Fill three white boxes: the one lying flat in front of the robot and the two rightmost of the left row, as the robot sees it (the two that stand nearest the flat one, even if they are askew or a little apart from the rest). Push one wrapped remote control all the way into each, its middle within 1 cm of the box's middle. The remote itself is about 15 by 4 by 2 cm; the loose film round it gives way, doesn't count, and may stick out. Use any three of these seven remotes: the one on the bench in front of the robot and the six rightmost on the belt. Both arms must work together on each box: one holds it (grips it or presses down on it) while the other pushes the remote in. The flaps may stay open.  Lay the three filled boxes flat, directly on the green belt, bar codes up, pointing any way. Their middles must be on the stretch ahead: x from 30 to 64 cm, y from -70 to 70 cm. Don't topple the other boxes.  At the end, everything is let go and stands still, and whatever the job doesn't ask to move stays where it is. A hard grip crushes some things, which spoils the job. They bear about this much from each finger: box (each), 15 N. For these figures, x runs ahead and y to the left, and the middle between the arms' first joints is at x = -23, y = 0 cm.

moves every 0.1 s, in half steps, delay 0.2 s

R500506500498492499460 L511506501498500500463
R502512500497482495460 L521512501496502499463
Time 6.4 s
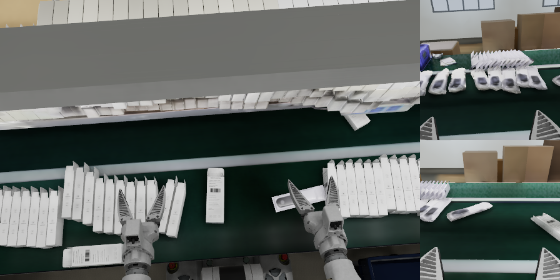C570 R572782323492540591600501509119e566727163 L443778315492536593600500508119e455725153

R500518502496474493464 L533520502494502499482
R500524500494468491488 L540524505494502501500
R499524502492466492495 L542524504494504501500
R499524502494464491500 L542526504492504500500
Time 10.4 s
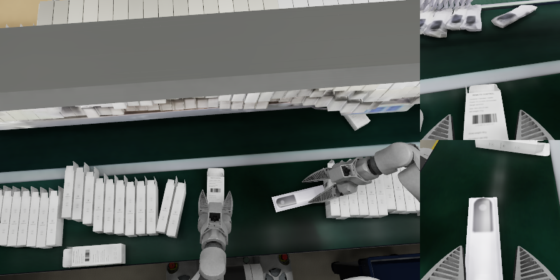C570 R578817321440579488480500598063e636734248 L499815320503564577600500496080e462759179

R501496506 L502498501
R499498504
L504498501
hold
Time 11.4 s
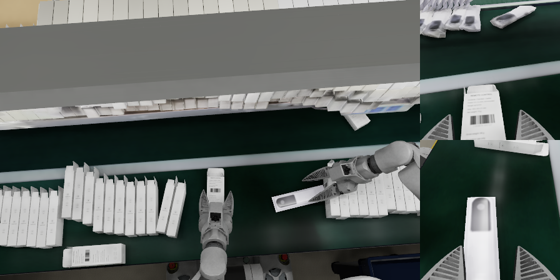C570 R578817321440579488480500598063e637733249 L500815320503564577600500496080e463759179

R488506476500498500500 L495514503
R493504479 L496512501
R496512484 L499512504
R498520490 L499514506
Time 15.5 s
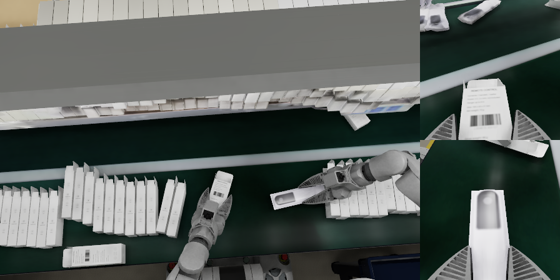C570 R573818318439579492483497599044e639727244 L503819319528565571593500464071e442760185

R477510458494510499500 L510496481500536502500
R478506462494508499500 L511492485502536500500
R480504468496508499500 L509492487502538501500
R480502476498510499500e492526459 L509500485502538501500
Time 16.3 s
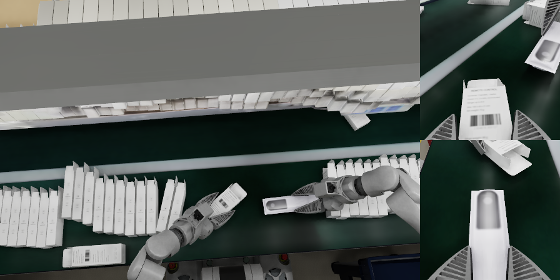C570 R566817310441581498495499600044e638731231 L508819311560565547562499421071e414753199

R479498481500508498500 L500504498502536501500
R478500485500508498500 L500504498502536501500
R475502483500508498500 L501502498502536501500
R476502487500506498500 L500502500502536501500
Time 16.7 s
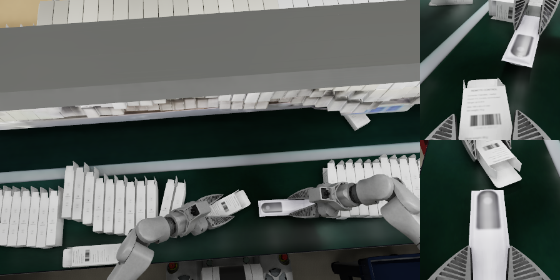C570 R561817307442582501501499600044e637732226 L509821308570565529539499408071e406750212

R477504489500504498500 L500502502504536501500
R486504493 L498498509504522501500
R489504497500502498500 L496496509502516500500
R487506497 L500500500500520500500
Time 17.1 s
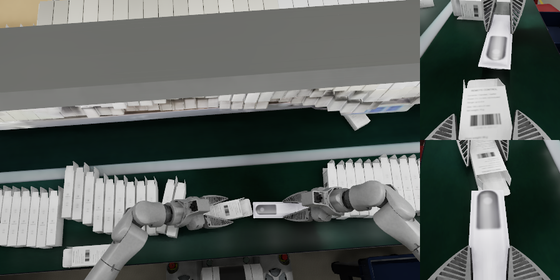C570 R557817305443582503504499600044e637732225 L510822307575565514518500402071e402748224

R485506499500500498500 L499500504502520500500
R488502503 L498498509504514501500
R491498504501500498500e495512503 L498502507502510501500e488482536
R490500502e494516501 L497506505500508502500e486480536
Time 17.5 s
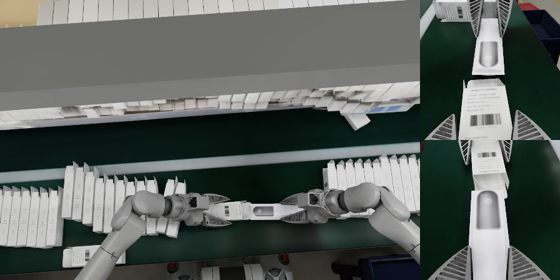C570 R555819304445583503505499600044e637732226 L510823305577564504505499400071e401748231

R489498505 L492506510502508501500
R493498504 L496504509502506500500
R497498505 L499500506
L499500504e494492510
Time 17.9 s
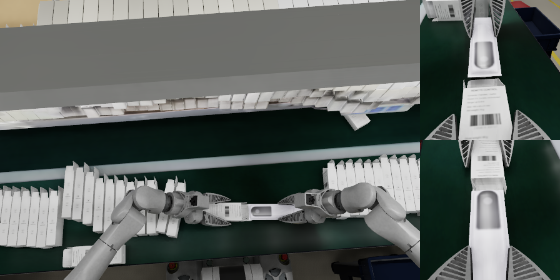C570 R554819304445584503505499600044e637734226 L510824305577564499499500400071e400746236

L499500504e494490510
L495500503
L497500503
L497500503
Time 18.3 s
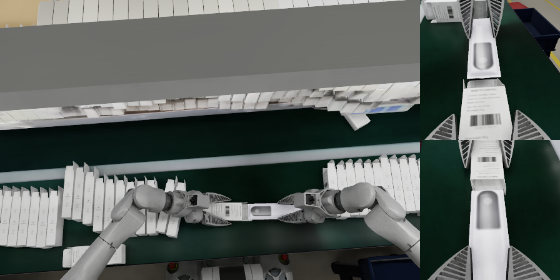C570 R554819305445584503505499600044e637734226 L511824305577564499499499400071e400745237

L497500503
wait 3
R496506499
R491514498
R494512501500498500500
R495512503
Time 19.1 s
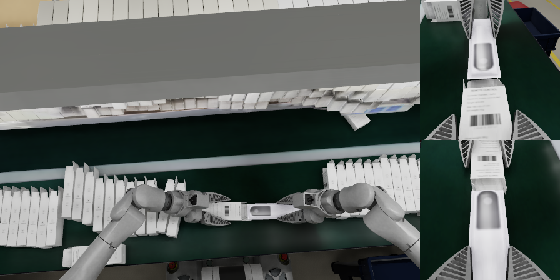C570 R552821304445584503505499600044e636734227 L510824305577564499499500400071e399745237

R491512506e490522500
R489512505e487528497
R485504508
R483498506
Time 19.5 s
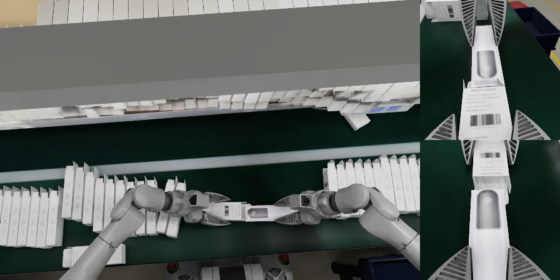C570 R551824304445584502504500600044e636736228 L510824305577564499499500400071e399745237

R483498506
R481498507500500502500
R481498505e490518502
R483498506e490518500
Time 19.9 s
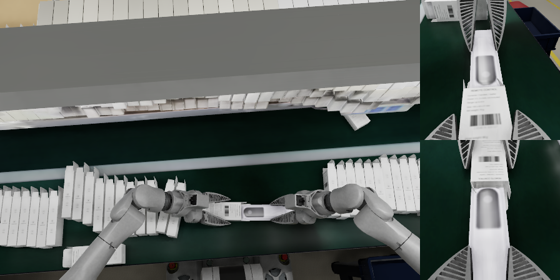C570 R547824304445583502504500600044e634739229 L510824305577564499499500400071e399745237

R481498505
R483500504
R483500508502500501500
R483500506
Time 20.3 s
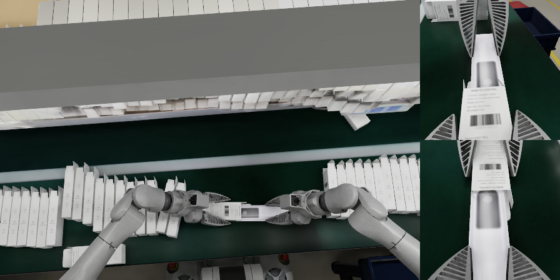C570 R543824304444583502504500600044e633741230 L510824305577564499499500400071e399745237

R483500506503500503500
R481500507
R481502505
R483500508502500501500
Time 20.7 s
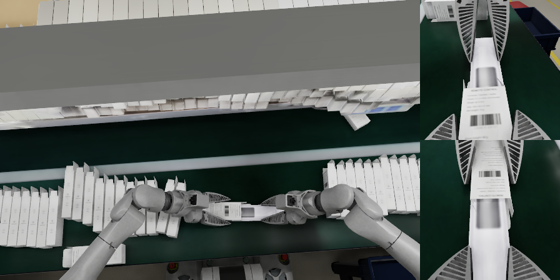C570 R539824304442582502504500600044e632743231 L510824305577564499499500400071e399745237

R483498508
R483500506500500502500
R483500506
R485500508
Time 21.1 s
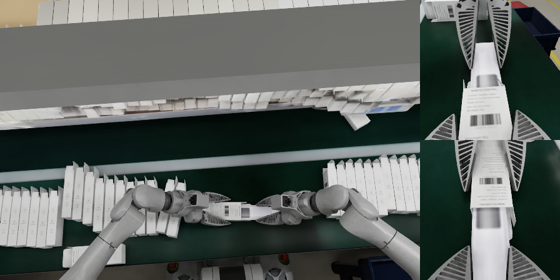C570 R535825304441581502503500600044e631745233 L510824305577564499499500400071e399745237

R487498507
R489498507
R491500506502502501500
R491500506
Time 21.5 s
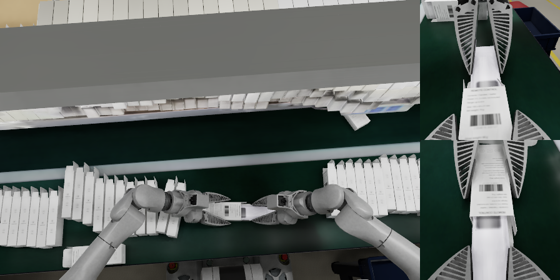C570 R532825304441581502504500600044e630746234 L510824305577564499499500400071e399745237

R490500502
R492500502
R498500507
R501500504
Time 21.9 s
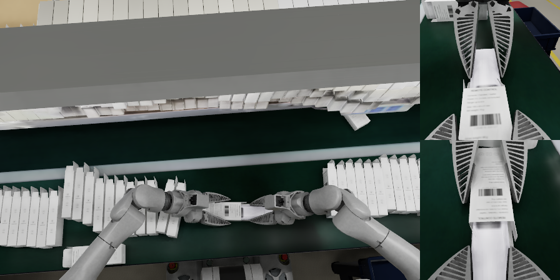C570 R530825304440580503504500600044e629747234 L510824305577564499499500400071e399745237

hold
hold
hold
R505498503500500500518
R504498501500500500518
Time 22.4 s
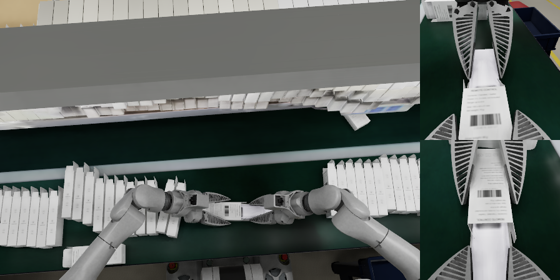C570 R530825304441580503504499600044e629747234 L510824305577564499499500400071e399745237

R528498495500498500512
R552496495500496498500
R562502483495494497500
R562502483493494498500
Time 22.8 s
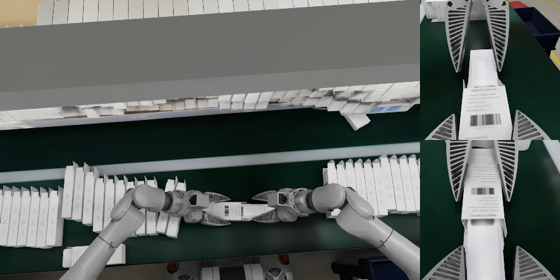C570 R535823307441581505504497600060e631745233 L510824305577564499499500400071e399745237

R544508504495496497500
R527510526
R510504543
R503500547
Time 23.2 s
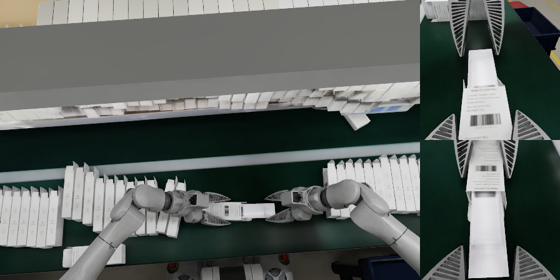C570 R545824308443582501501500600061e633742233 L510824305577564499499500400071e399745237

R489496531
R479496515
R468498506
R462498505
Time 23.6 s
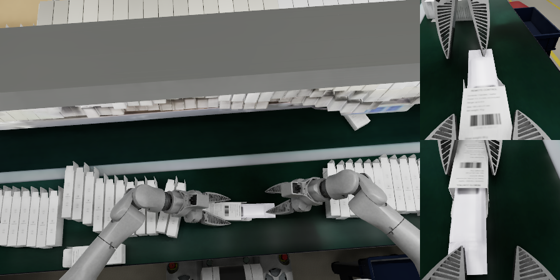C570 R543825313442582501501500600061e632744239 L510824305577564499499500400071e399745237

R459496508
R459496508
R459494508
R459494508
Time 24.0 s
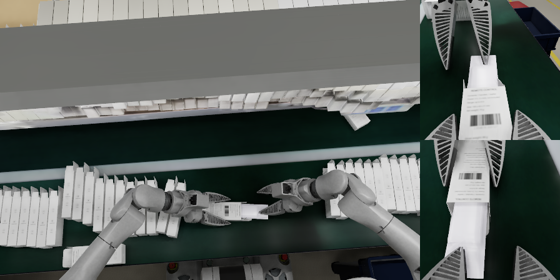C570 R535825313443582500501500600061e629747242 L510824305577564499499500400071e399745237

R475494508
R479494507
R476498504e491508521
R474498504e489508521
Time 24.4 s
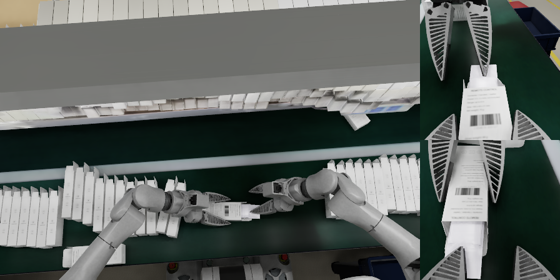C570 R530825313443582501501500600061e626751244 L510824305577564499499500400071e399745237

R485496506
R486496503
R486498501
R486498501
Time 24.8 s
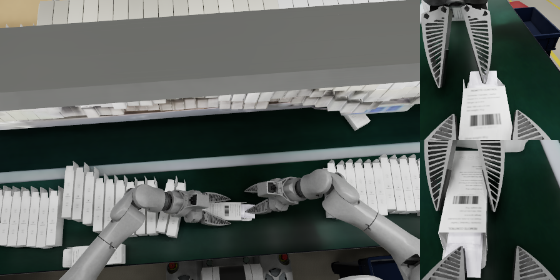C570 R526825314442582501501500600061e625752246 L510824305577564499499500400071e399745237

R488498501
R488500503
R488500503
R490498502
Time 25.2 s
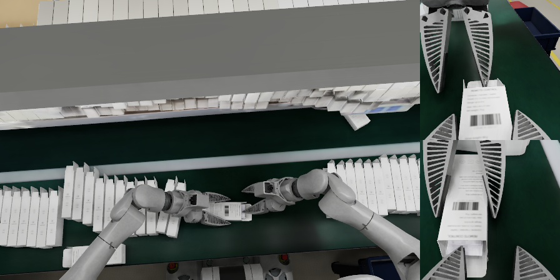C570 R523825313442582501501500600061e624753247 L510824305577564499499500400071e399745237

R494498501
hold
hold
hold
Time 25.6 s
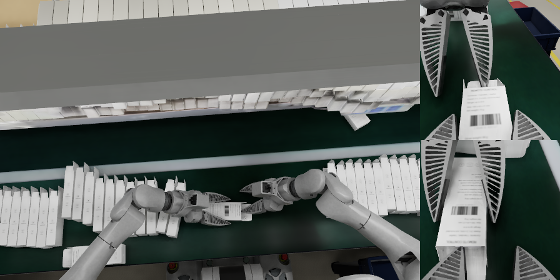C570 R522824314442582501501500600061e623754248 L510824305577564499499500400071e399745237

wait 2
R525494500 L500496500
R551486500 L502490500
R566484494 L502488500
R570488491496504499500 L501490498e490484511
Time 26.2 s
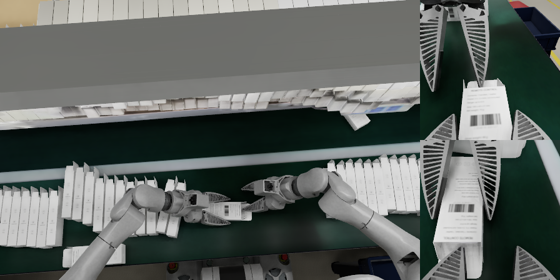C570 R527822316442582503501498600061e625751246 L510824306576565499499500400071e399744238

R568488493496506499500 L501490498e489480513
R547492507497518503500 L495484522
R529494526498530507500 L496476544
R513498526498530507500 L495478563500496500500
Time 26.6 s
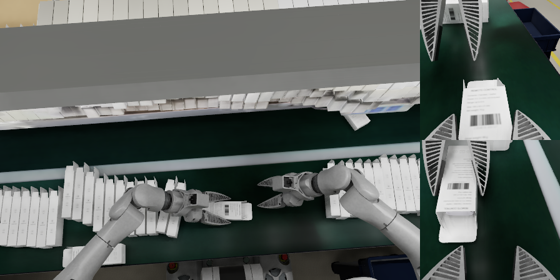C570 R539817320442581507508497600061e630745242 L510822307576565499499500400071e398742240

R503498522498526507500 L495484571500494500500
R500494525499524506500 L495490571500494498500
R500492527499524504500 L495490573501494498500e508494548
R498492527499524506500 L495490573502494500500e506488550
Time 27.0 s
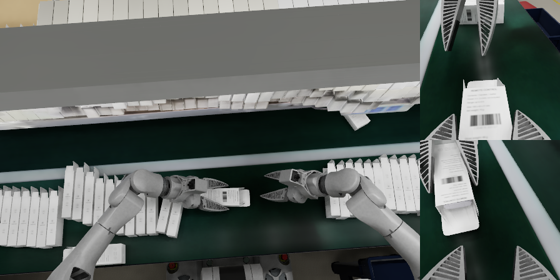C570 R541816327442579519528497596061e629748236 L508819320576565502503500400071e400743247

R499488531501522506500 L490486579502494500500
R501490529501522506500 L492486578502494500500
R501490531501524506500 L493488574500494498500
R499492529501524506500 L491492572500494500500
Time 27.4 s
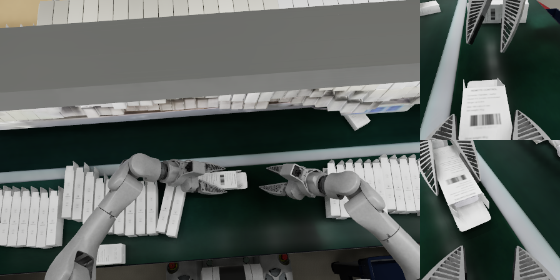C570 R542814334443577530544497590061e624753234 L506818335576565506507500400071e402742256

R499490531501524506500 L477494565502490500500e501484531
R500486535501524506500 L463494560502486500500e492478516
R500486535501524506500 L452494557500484500500
R498486533502524508500 L449496543500484500500
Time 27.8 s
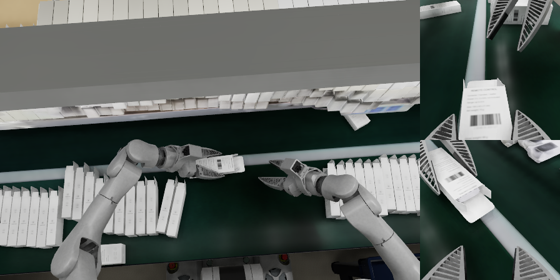C570 R543813340448575541559497581061e618759232 L501817348575565511515500401071e404741262

R496486532502524508500 L441500535500482500500
R497488532501522506500 L436506526498480499500
R496490526499516506500 L436510524498480499500
R497492519501514504500 L433510523498480500500
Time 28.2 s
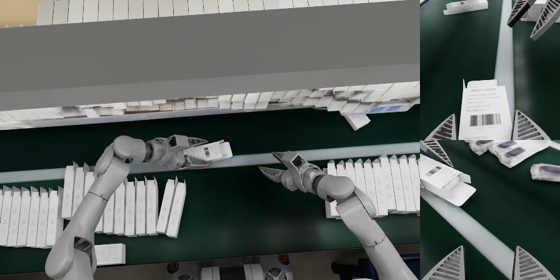C570 R544811347453572551572498569061e610765232 L490816357573564522527501404071e401738260

R498494517501512504500 L437510522498480500500
R496496509500506502500e497502505 L437510522498480499500
R501498504e512494505 L435510522498480499500
L436508524498482499500
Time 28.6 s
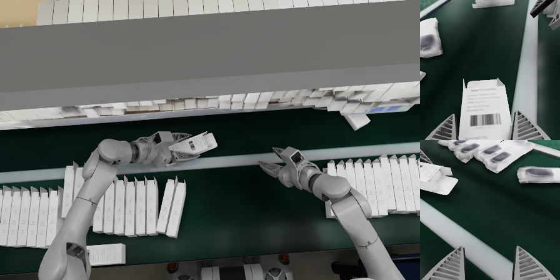C570 R543809351456571555577499563061e605768232 L476816364570564532541501409071e399737256

L438510524498482499500
L437508528500480500500
L438508525498480500500
L437514522498480499500
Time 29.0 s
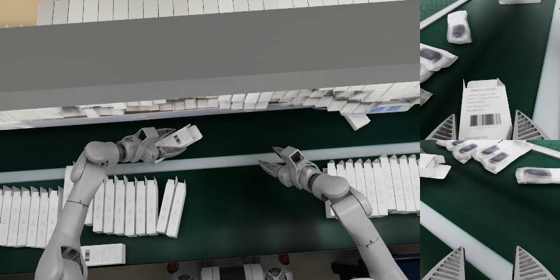C570 R543809351456571555577499564061e606767233 L463817370564564542553501415071e397736254

Re515492502 L436516524498480499500
Re517490502 L440518523498480499500
R504502501 L447516525500482498500
L455520519500486498500
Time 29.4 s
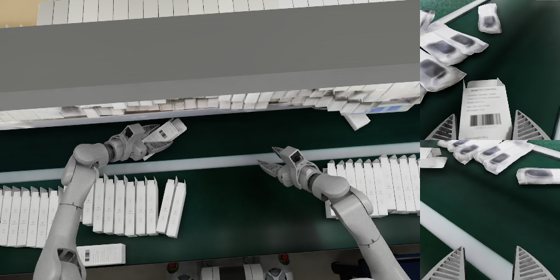C570 R543809351456571555577499564061e607767233 L449819376558565550565501424071e397736252

L465514517500488498500
L471508515500490498500
Re517490504 L479506513500492498500
Re519488503 L488504509
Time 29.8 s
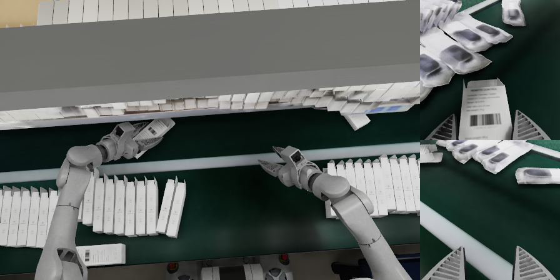C570 R543809351456571555577499564061e608766233 L440822380553565555572500430071e397737252

L494504508501496498500
L495508505
L497510503
L497510503500498500500
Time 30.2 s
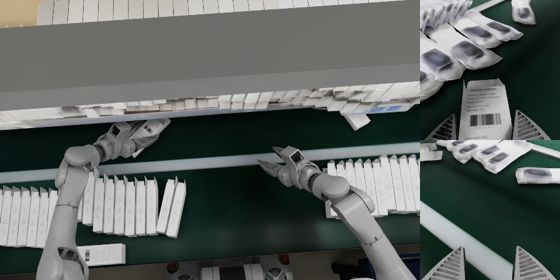C570 R543809351456571555577499564061e610765234 L437824382551564557574500433071e398737253

Re521488503 L497508505
Re522486505 L497508503
L497508503500498500500
L499506502
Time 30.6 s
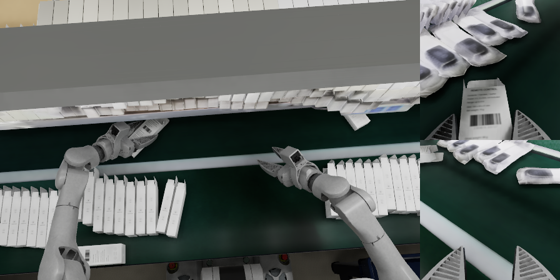C570 R544809351456571555577499564061e611764234 L436826382550565557575500434071e398738253

L500506500
L502504500
hold
hold
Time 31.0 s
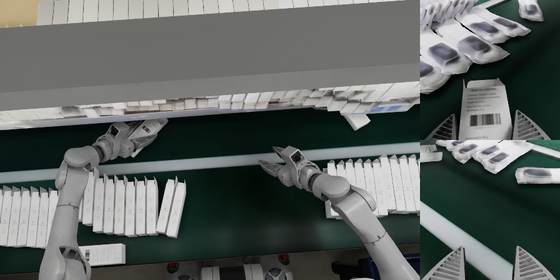C570 R543809351456571555577499564061e612764234 L435826383550565558576500435071e399738254

hold
hold
hold
hold
